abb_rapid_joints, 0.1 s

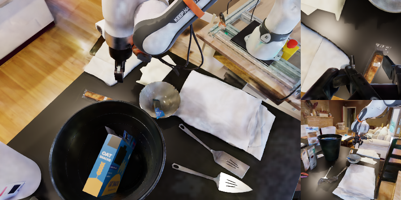R joints 1 32 -27 -106 25 141 5, 617 -265 125, 13 -1 -99, 69 72 8, 50. Camera 816 124 737, -30 -34 -89, -74 67 0
MoveAbsJ [1.2,32.2,-27.0,-106.5,25.2,140.9,4.9], vmax, fine, tool0;
g_MoveTo 50.2;

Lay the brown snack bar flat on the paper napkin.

MoveAbsJ [-0.5,42.6,-27.3,-92.4,26.7,136.0,14.6], vmax, fine, tool0;
g_MoveTo 50.0;
